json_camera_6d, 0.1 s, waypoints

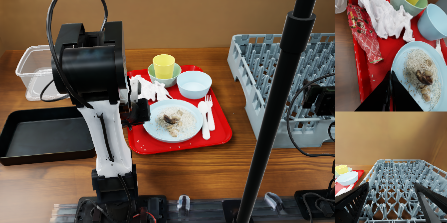R 402 -71 736, -2 -63 77, 100 -1 1, 95. L -76 15 881, 30 14 94, 94 -20 -27, 4. Camera 626, 0 -75 -67
{"right": {"position": [0.402, -0.071, 0.736], "rotation": [-0.002, -0.774, -0.633, 1.000, -0.013, 0.013], "gripper": 0.095}, "left": {"position": [-0.076, 0.015, 0.881], "rotation": [-0.148, -0.971, 0.188, 0.942, -0.196, -0.271], "gripper": 0.004}}

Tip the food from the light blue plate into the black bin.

{"right": {"position": [0.402, -0.071, 0.736], "rotation": [-0.002, -0.774, -0.634, 1.000, -0.013, 0.013], "gripper": 0.095}, "left": {"position": [-0.081, -0.028, 0.862], "rotation": [-0.143, -0.983, 0.115, 0.946, -0.170, -0.276], "gripper": 0.000}}
